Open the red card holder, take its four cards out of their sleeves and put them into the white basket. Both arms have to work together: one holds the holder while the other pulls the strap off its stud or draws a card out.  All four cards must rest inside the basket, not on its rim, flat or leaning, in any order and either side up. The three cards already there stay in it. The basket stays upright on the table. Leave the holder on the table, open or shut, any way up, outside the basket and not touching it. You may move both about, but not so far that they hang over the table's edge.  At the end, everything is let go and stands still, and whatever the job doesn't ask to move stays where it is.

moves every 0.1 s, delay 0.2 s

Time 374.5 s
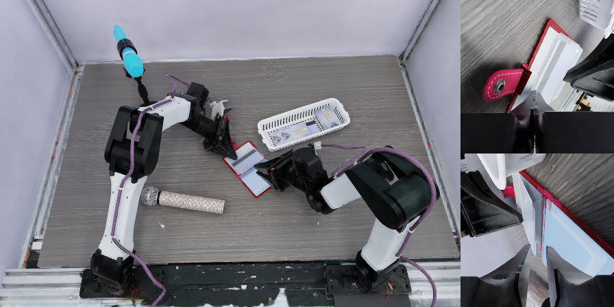C561 R516737368447554565533584457016 L501739380578560482560420492000

L499504499
L499504499
L499504499
L499504499
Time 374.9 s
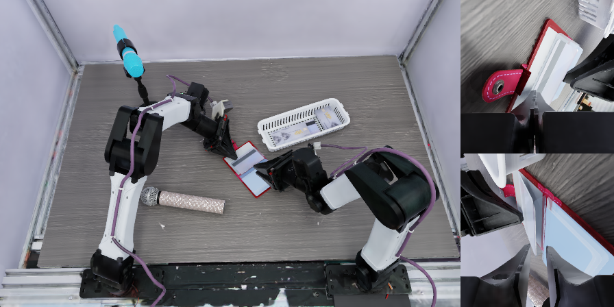C561 R516737368447554565533584457016 L501739380578560482559420491000

L499504499
L499504499
L499503499
R500502501 L499503499
R498502503 L499503499
R496503505 L499503499
R495503507 L499503499
R495503507 L499503499
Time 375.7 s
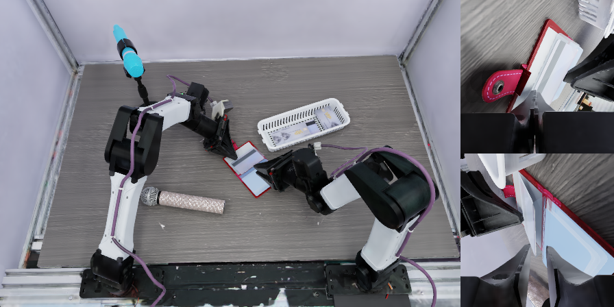C561 R516737369447553566532585458016 L501739380578560482559420491000

R495504508 L499503499
R495504507 L499503500
R495504506 L499502500
R497504504 L499502500
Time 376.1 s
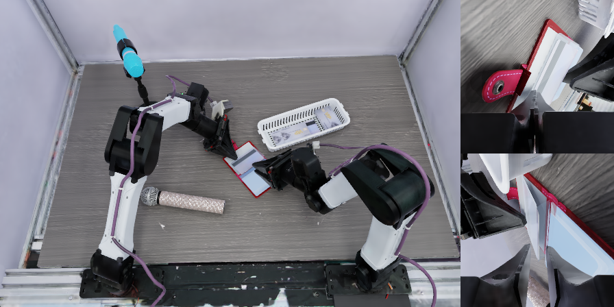C561 R515737370446552566531585458016 L501739380578560482559420491000

R498503503 L499502499
R499503503 L499502500
R498503503 L499502500
R498503503 L499502499
R499503502 L499502499
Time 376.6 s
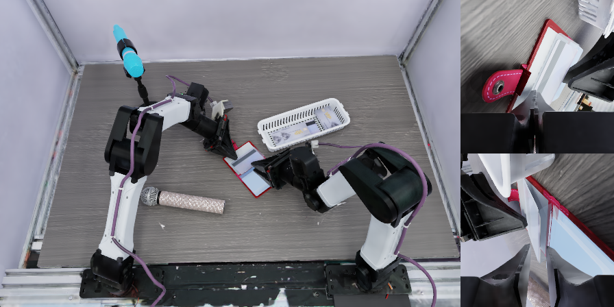C561 R514737371446552566531585458016 L501739380578560482559420491000

R500502501
L499502500
L499502500
hold
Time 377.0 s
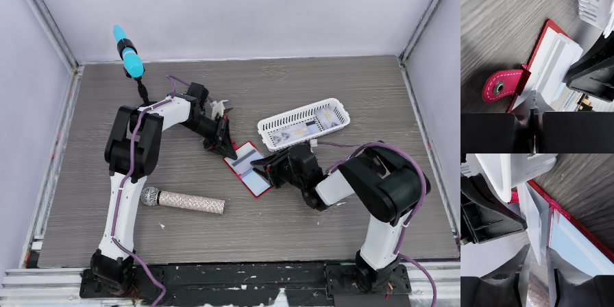C561 R513738371447553566532585458016 L501739380578560482559420491000

hold
hold
hold
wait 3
R500501499500500500496 L499502501
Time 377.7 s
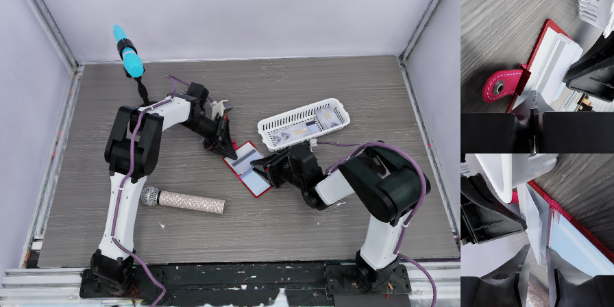C561 R513738372447553566532585458016 L501739380578560482559420491000

R500502500 L499503501
R500501500500500500493 L499504501
R499500501 L499504501
R499500501500500501495 L499504501
R498499502 L499504501
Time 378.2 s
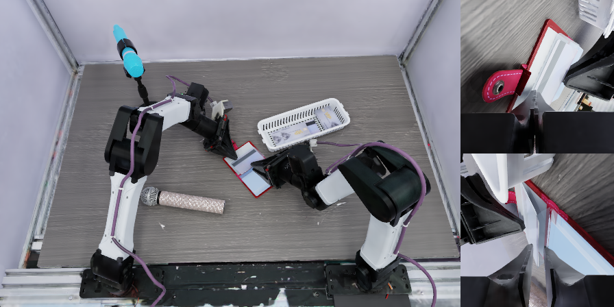C561 R514738371447554565533584457009 L501739380578560482559420491000

R498498502501500501493 L499504501
R498497503 L499504501
R498496503 L499504501
R498496503 L499504501
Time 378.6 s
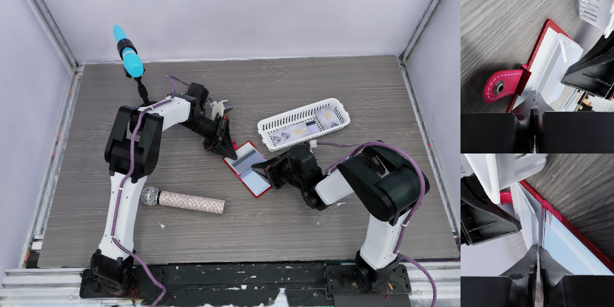C561 R514739371447555565534583457001 L501739380578560482559420491000

R498496502 L499504501
R498496502 L499504501
R499496502 L499504501
R499496502 L499504501
R498497502 L499504501
R499497502 L499504501
R499496502 L499504501
R499497502 L499504501
R499497502 L499504501
R499497502 L499504501
R499497502 L499504501
R499497502 L499504501
R499497501 L499504501
R499497502 L499504501
R500497500 L499504501
R501498498 L499504501
R503498496 L499504501
R503497495 L499504501
R505497494 L499504501
R506497493 L499504501
R507497491 L499504501
R507496490 L499504501
R506496491 L499504501
R506497492 L499504501
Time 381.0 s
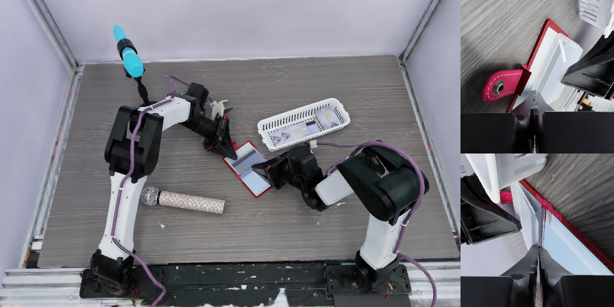C561 R514739371447554565533584457000 L501739380578560482559420491000

R505497493 L499504501
R505497493 L499504501
R505497493 L499504501
R504498494 L499504501
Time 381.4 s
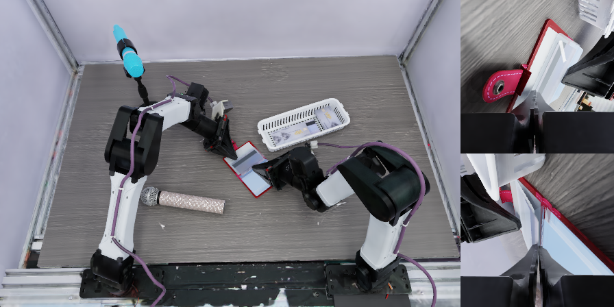C561 R514739370447554565533584457000 L501739380578560482559420491000

R502499496 L499504501
R501503497 L499504501
R503509495497500498500 L499504501
R503510495497500498500 L499504501
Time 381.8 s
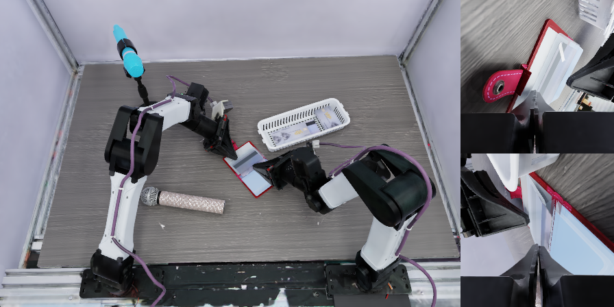C561 R514736370446551567532586460000 L501739380578560482559420491000

R503509496497500498500 L499504501
R502507497497500498500 L499504501
R501506498 L499504501
R501506498 L499504501
